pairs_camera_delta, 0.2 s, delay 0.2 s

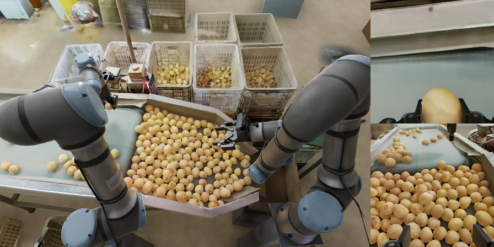R 134 59 966, -85 12 51, 23 -79 57, 78. L -401 -89 1130, 5 57 82, 98 14 -16, 47. Camera 950, -3 -56 -83

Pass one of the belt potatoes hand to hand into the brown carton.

R: position x=-30 y=+25 z=+24 rotation rx=+2.2 ry=-5.8 rz=-4.1 grip=+1 | L: position x=+123 y=+31 z=-61 rotation rx=-1.9 ry=+10.3 rz=-8.4 grip=-40
